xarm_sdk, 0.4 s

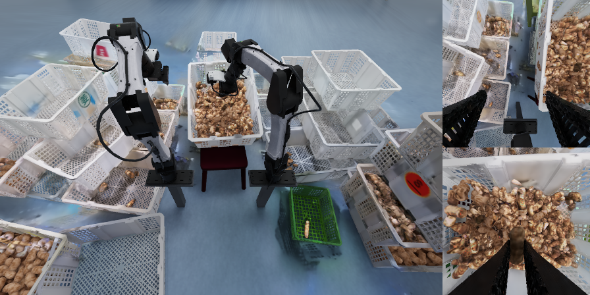R 337 -1 525, 20 36 -91, 97 8 24, 21. L 276 275 619, 47 -2 -88, 1 -100 2, 94. Camera -404 7 1039, 62 -1 -78, 0 -100 1
right.set_servo_cartesian([337.1, -1.0, 524.8, 165.2, -19.7, 99.6])
right.set_gripper_position(194)
left.set_servo_cartesian([276.1, 274.8, 619.4, 178.4, -27.7, 1.3])
left.set_gripper_position(850)

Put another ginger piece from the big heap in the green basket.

right.set_servo_cartesian([312.5, -62.7, 531.2, 170.0, -20.1, 92.7])
right.set_gripper_position(149)
left.set_servo_cartesian([276.0, 274.9, 619.5, 178.4, -27.7, 1.3])
